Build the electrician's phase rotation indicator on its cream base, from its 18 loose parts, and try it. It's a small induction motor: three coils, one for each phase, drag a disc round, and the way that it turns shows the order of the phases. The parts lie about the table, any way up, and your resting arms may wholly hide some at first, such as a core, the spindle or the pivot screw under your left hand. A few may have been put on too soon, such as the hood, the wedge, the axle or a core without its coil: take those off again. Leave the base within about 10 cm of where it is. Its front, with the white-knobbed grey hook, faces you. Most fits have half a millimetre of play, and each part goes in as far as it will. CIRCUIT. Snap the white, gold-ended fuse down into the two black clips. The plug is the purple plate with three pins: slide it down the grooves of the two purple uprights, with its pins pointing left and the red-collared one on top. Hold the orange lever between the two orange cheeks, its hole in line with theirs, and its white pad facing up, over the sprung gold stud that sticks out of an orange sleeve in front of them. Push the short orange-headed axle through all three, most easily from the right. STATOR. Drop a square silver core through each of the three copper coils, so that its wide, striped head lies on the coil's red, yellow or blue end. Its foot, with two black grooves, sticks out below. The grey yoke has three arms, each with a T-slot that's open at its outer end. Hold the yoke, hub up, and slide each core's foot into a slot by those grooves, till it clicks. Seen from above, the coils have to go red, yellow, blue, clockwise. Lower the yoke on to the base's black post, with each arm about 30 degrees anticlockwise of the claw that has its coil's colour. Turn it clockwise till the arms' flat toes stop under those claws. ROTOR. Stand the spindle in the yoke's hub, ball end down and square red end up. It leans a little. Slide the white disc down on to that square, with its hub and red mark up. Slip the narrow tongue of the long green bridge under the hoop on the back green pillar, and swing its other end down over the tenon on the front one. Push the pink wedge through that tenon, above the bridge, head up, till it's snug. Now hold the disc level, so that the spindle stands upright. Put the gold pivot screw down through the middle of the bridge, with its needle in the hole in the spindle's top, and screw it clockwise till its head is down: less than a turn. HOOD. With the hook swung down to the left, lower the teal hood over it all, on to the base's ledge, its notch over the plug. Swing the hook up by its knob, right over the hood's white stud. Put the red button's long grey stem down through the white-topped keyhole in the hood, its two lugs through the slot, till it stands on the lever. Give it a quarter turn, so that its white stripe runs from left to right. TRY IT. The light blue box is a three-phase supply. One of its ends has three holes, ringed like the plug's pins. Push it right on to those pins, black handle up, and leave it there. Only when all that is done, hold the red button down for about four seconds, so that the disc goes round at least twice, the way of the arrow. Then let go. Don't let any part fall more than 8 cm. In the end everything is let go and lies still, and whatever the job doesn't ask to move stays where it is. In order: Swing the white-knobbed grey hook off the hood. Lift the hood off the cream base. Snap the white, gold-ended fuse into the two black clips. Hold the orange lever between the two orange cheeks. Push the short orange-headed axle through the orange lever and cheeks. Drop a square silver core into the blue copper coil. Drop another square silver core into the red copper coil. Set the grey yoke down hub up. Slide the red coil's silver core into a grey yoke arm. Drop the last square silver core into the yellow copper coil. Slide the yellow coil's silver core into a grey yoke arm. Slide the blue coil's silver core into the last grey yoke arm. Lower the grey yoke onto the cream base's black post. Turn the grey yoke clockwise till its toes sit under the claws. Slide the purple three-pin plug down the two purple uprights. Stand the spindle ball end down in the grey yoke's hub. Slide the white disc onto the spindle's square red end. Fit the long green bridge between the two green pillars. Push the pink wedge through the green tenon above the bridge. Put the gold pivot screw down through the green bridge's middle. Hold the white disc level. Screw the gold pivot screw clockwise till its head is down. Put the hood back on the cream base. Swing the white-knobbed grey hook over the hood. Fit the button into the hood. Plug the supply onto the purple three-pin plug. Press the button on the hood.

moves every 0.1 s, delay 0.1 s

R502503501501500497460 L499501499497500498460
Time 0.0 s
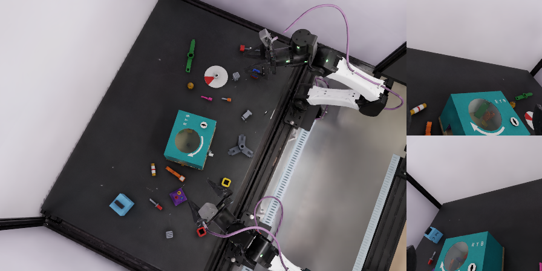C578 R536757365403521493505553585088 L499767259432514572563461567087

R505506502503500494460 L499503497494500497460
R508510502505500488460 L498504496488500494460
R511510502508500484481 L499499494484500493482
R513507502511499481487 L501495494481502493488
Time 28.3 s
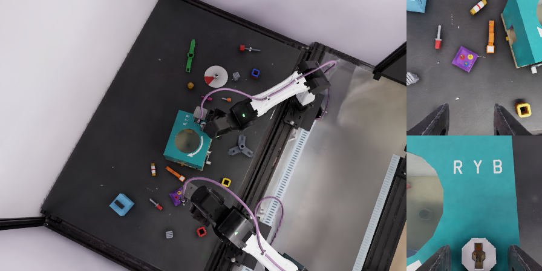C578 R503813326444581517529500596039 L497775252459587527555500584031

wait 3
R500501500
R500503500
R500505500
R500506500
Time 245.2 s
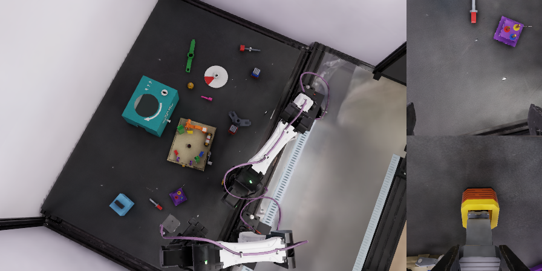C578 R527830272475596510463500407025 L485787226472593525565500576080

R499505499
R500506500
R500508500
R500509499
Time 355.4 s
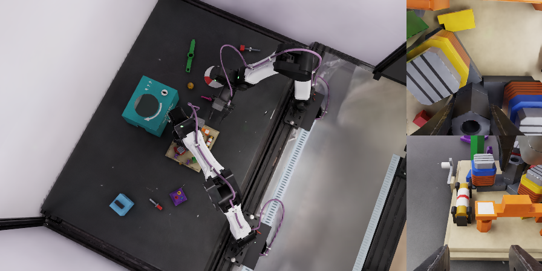C578 R514831333459537417410497543040 L488833310500600500590500455024

L500499500501528500490
L501499500501524500490
L501499500501521500490
L501499500500514500490
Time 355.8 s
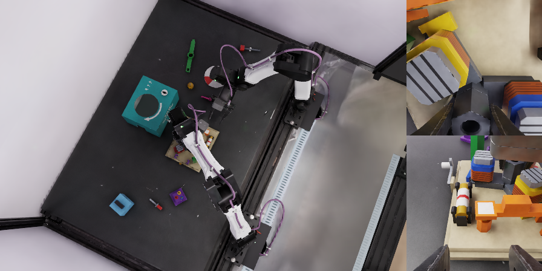C578 R514831333459537417410497543040 L488833310500600500579500439024

L501499500500508500490
L500499500500506500490
L500499500501505500490
L500499500501505500490
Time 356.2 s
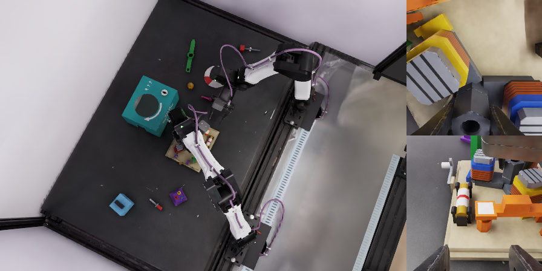C578 R514831333459537417410497543040 L488833310500600500577500436024

L501499500501505500490
L501499500500506500490
L501499500500508500490
L501499500501509500490
L500499500500510500490
L500499500500510500490
L500499500500510500490
L500499500500509500490
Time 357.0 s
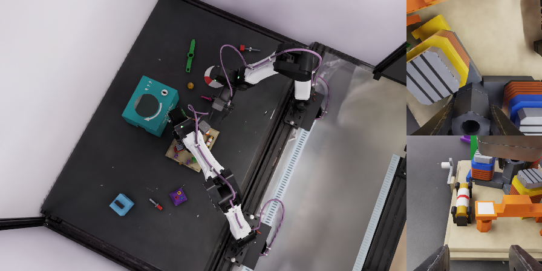C578 R514831333459537417410497543040 L488833310500600500574500433024

L500499500501508500490
L500499500501508500490
L501499500500508500490
L500500500500500500490
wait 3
L500499500500500500514
L500499500500499500508
L500491500500500500507
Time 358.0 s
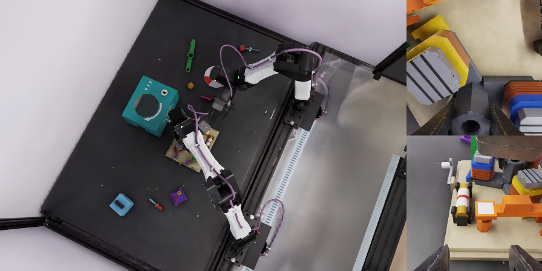C578 R514831333459537417410497543040 L488833310500600500574500433033

L501482499
L500470499
L500458501
L500456501501498500500
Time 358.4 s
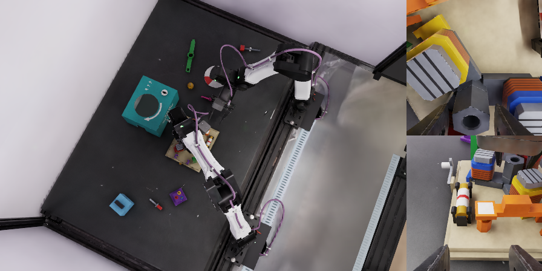C578 R514831333459537417410497543040 L488829311499600501574501433032

L502461497500496499500
L503469491498492497500
L503472489497488496500
L500473484498481495500
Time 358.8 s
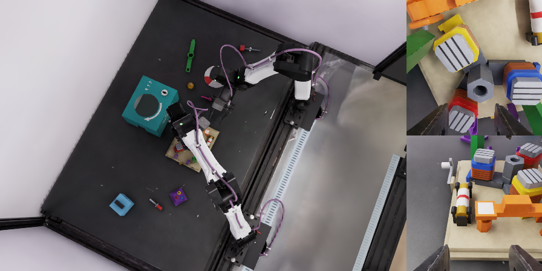C578 R514831333459537417410497543040 L487821311499600501575501434032

L497476479498476494500
L497482474497472493500
L497481474498471494500
L498480477499472494500
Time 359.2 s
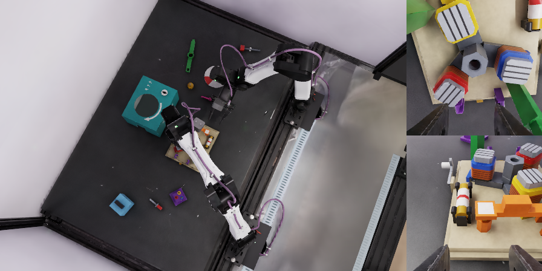C578 R514831333459537417410497543040 L484819305503600498587496451032

L500480479500472495500
L502480479500473495500
L502481478499473495500
L503482479499474494500
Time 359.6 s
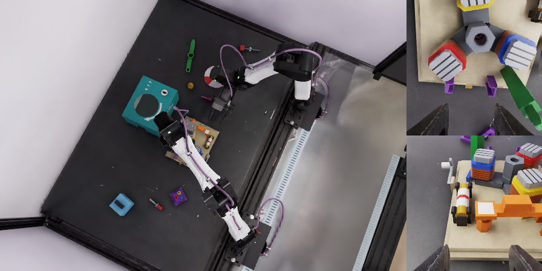C578 R514831333459537417410497543040 L482817300507600498596492472032

L502483479499473494500
L503484478498472494500
L503484478498471494500
L503484478498470494500
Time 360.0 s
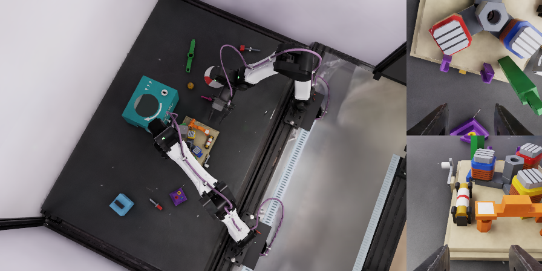C578 R514831333459537417410497543040 L480817295512599497599488495032

L503484477498469494500
L502485477497468494500
L502485478497468493500
L502485479497468493500
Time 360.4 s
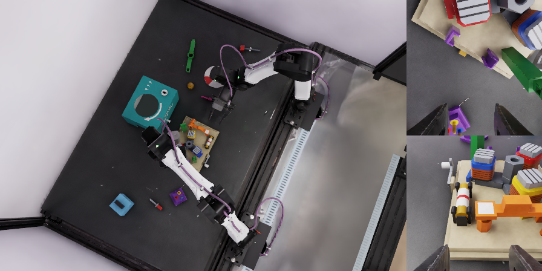C578 R514831333459537417410497543040 L478817289517599498596484521032

L503486479497468493500
L504485479496468493500
L504485480496468493500
L504484481496469493500
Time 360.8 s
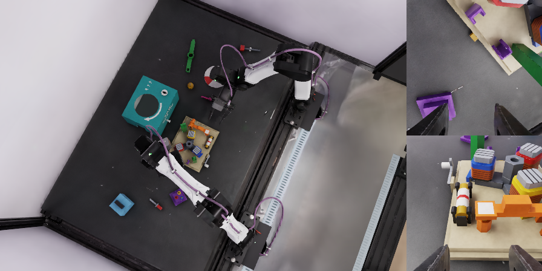C578 R514831333459537417410497543040 L476817284522598500588481544032

L504485480496469493500
L505484480496469493500
L505484480496468493500
L504484480496468493500
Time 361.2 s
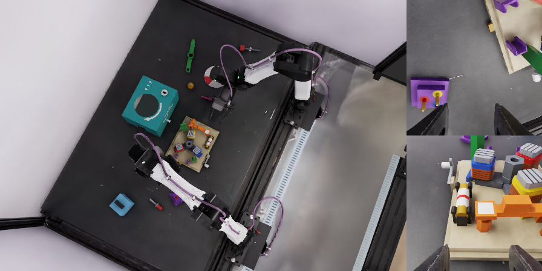C578 R514831333459537417410497543040 L474817278527596502569479569032

L504484481496468493500
L503485481496468493500
L504485481496468493500
L504486481496469493500
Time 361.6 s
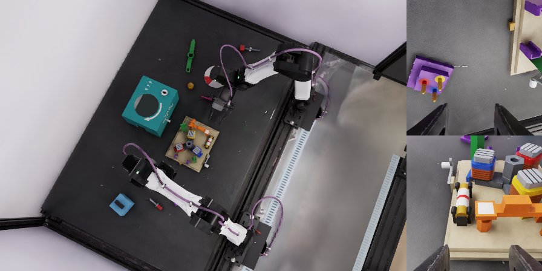C578 R514831333459537417410497543040 L473817272530595507547479586032

L503485481496469493500
L503486481496469493500
L503486481496469492500
L503487480495469492500
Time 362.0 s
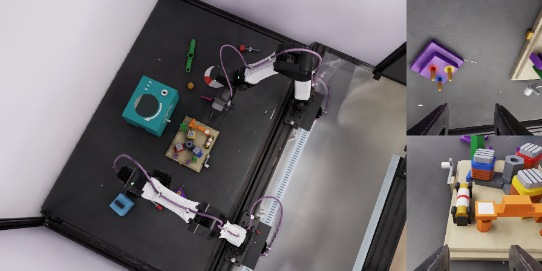C578 R514831333459537417410497543040 L471817266533594511521481596032

L502488481496469492500
L502489480495469491500
L503490480495469490500
L502492481495470490500
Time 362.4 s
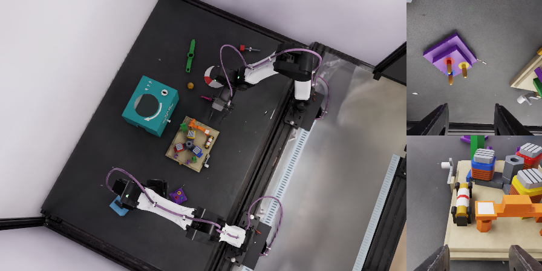C578 R514831333459537417410497543040 L468818259534592516494485599032

L503495481495471489500
L504498484495474488500
L504500487495477488500
L506503491495480487500
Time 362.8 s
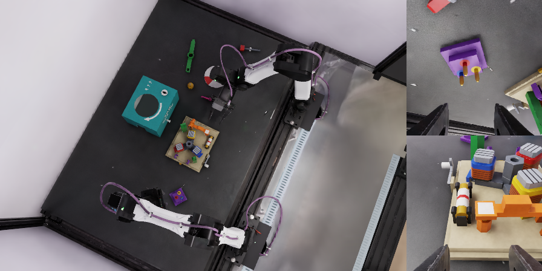C578 R514831333459537417410497543040 L466818254535591521471489595032

L507507494495482486500
L509512496495484486500
L509516498496486487500
L510520500497489489500
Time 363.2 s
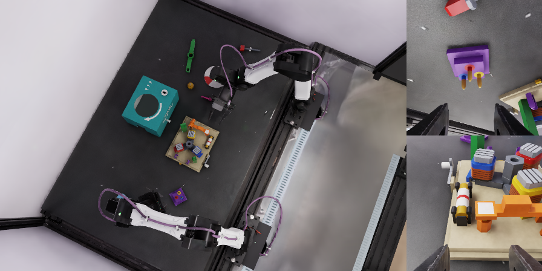C578 R514831333459537417410497543040 L467821252539589523459495591032

L507522502498492493500
L504523503499494495500
L502521503499495496500
L502517504499495497500
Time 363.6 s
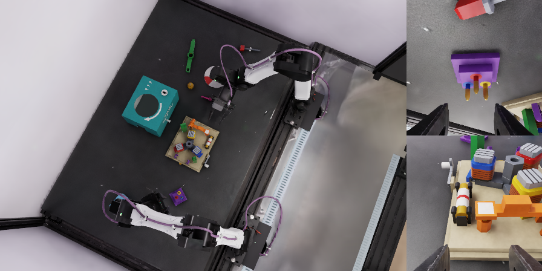C578 R514831333459537417410497543040 L468827252541588523456498590032

L504514504499496496500
L505511505499496496500
L506510505500496496500
L507510505500496496500
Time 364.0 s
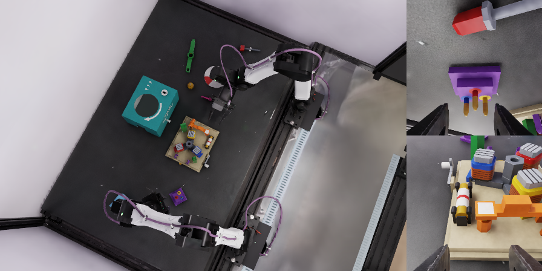C578 R514831333459537417410497543040 L468831252541588523455498589032

L508510505500496496500
L506506505499496496500
L504503505499497497500
L504500505499497497500
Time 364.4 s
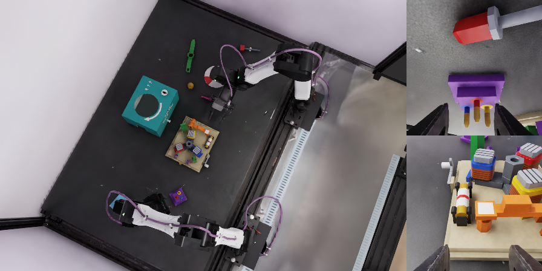C578 R514831333459537417410497543040 L469834252541588523454498589031

L505500505499497496500
L505499504499497496500
L506499504499497496500
L506499504500498496500
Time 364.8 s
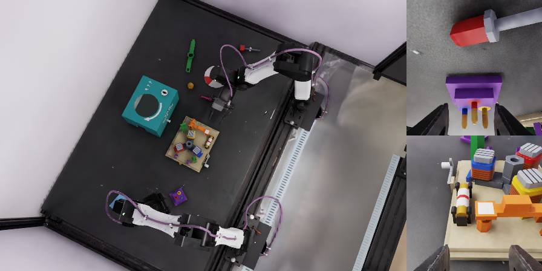C578 R514831333459537417410497543040 L469834252540588524453498588031

L505499502500498496500
L504499501500499496500
L504499499499499497500
L502498499
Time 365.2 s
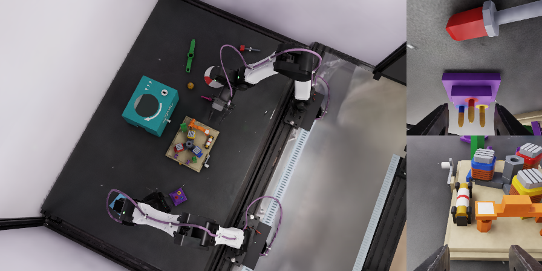C578 R514831333459537417410497543040 L470834253542587524452499588031

L500497499
L499498500
L498498500
L497498500
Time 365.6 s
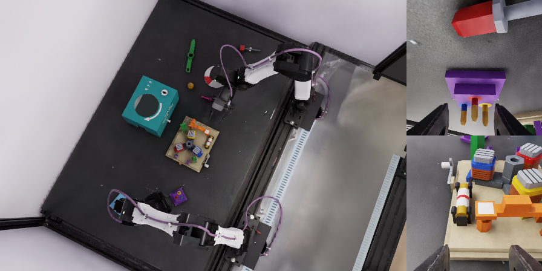C578 R514831333459537417410497543040 L471834253544587524451501587031

L498498500
L497498500
L497498500
L497498500
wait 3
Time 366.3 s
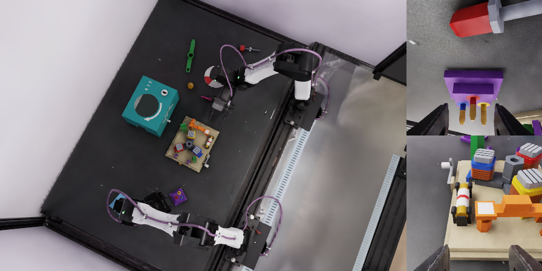C578 R514831333459537417410497543040 L470834253543587524451500587031

hold
L500500500500501501537
L500500500500501501537
L500500500500501501524
hold
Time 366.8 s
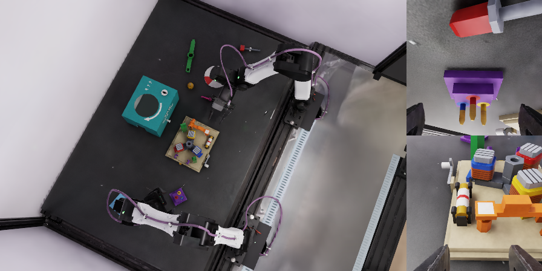C578 R514831333459537417410497543040 L470834253543587524451500587067

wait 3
L503506501
L506512503501500500500
L506512503
L507514503
L505513504
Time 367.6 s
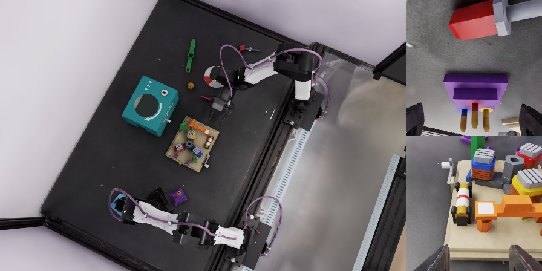C578 R514831333459537417410497543040 L472836253544587523452501588067

L506514505
L505511505
L503509505
L503509505
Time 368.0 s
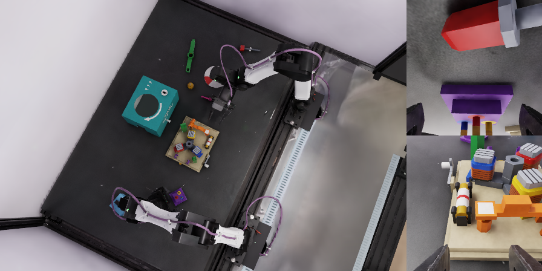C578 R514831333459537417410497543040 L473839254544587523453501588067

L504510504
L505510505
L504508505
L503506504
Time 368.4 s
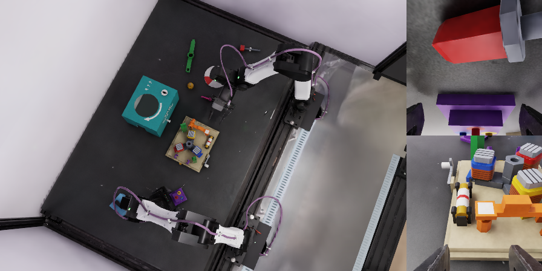C578 R514831333459537417410497543040 L474842255544587523453500588067

L502504503
L503503503
L503502503
L503502502
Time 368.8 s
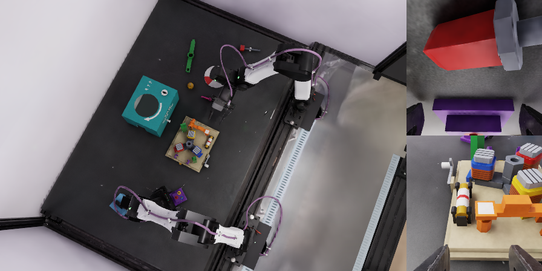C578 R514831333459537417410497543040 L474843255543587523453500588067

L502500502
L501499502
L500499502
hold
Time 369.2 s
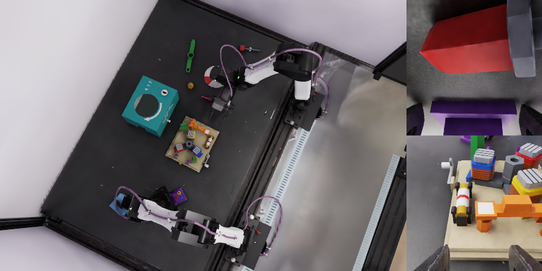C578 R514831333459537417410497543040 L475843255544587524452500588067

hold
hold
hold
hold
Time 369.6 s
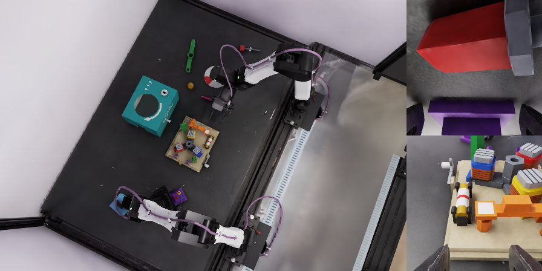C578 R514831333459537417410497543040 L475843256543587525451499587067

L500500499500501500460
L500500499500501500460
L500500499500501500460
L500500499500501500460
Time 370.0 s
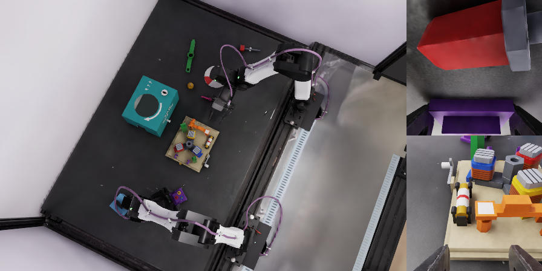C578 R514831333459537417410497543040 L475843256543587525451499587053

L500500499500501500460
L500500499500501499460
hold
hold
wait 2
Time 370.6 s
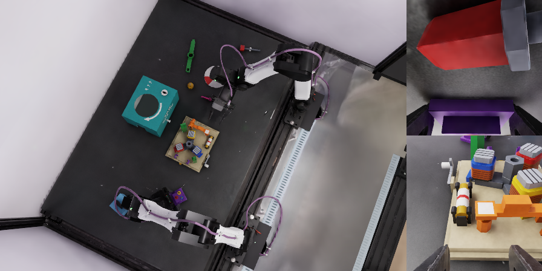C578 R514831333459537417410497543040 L475843256543587525452499588053

L500491500
L501482500
L501471505
L502462510
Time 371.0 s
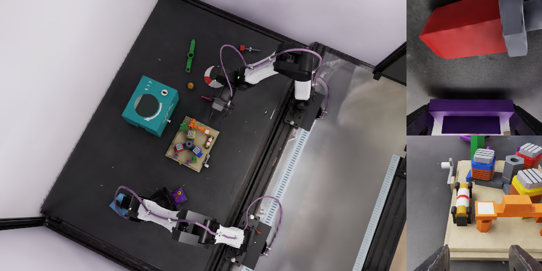C578 R514831333459537417410497543040 L475841256545586524452500588053

L503462513502502502490
L504466513505504503490
L506473512509508504490
L505478511513512505490
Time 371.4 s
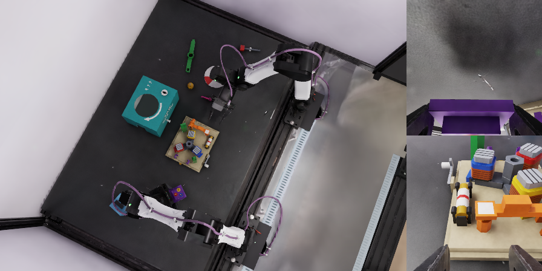C578 R514831333459537417410497543040 L475832259543587525456496590053

L503481513517516507490
L502481515519519509490
L502482516520520510490
L503483517521521511490
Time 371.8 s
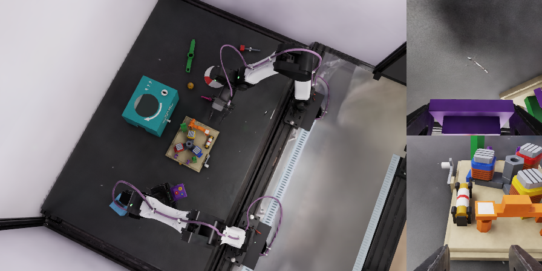C578 R514831333459537417410497543040 L476828261542586530472481594053

L503485517521521511490
L503486517522521512490
L503489517522521512490
L503491518522521513490
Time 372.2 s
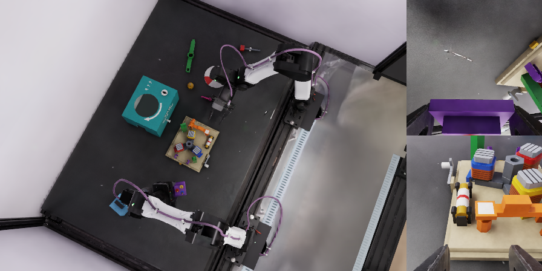C578 R514831333459537417410497543040 L476825264541584535490466593053

L503493518522521513490
L502494519522521514490
L501493519522521514490
L501493519523520515490
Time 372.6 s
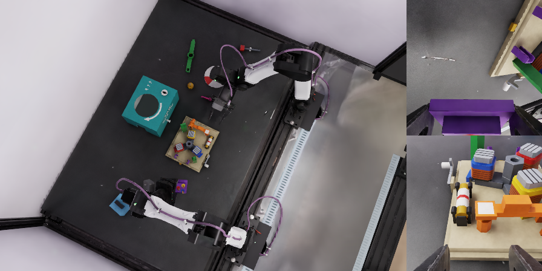C578 R514831333459537417410497543040 L477823267540582542515449585053

L501493519523520516490
L501493519523520516490
L500493519523520517490
L500493520523520517490
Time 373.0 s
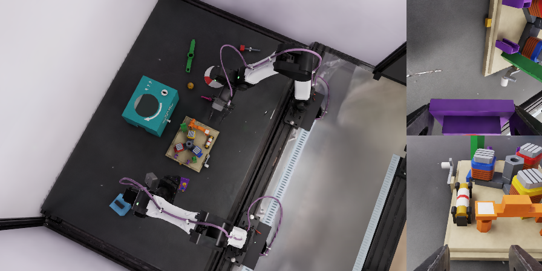C578 R514831333459537417410497543040 L478822270538579548537439570053

L501494519523520517490
L500493520524520517490
L500493520524520517490
L500493520524519518490
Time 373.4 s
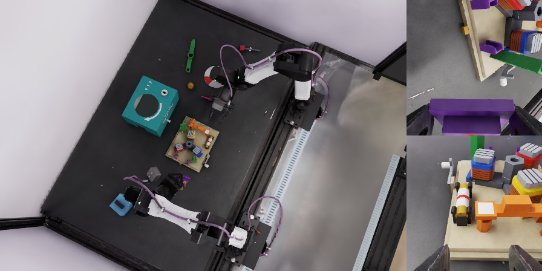C578 R514831333459537417410497543040 L478822273538576553554436554053

L501493520524519518490
L501493520524519518490
L501492521524519519490
L501492521525518519490
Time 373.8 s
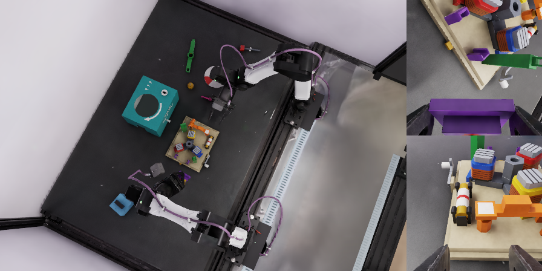C578 R514831333459537417410497543040 L478822277538572558571437532053

L502492520524518519490
L501491521525518519490
L500490521525518520490
L501490521525518520490
